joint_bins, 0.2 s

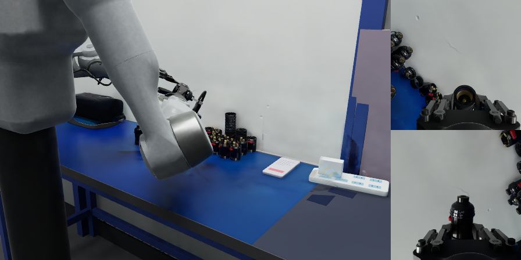R joints -57 62 -6 96 143 2 -10, 572 0 206, 85 52 2, -22 40 -89, 34. L joints 37 -52 22 -110 -107 -14 -36, 559 17 218, 84 -39 -38, 17 -48 86, 39. Camera -461 -743 475, 79 52 -31, 55 -83 0

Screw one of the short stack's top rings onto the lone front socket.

128 128 128 128 128 128 128 58 129 141 139 144 160 138 182 76
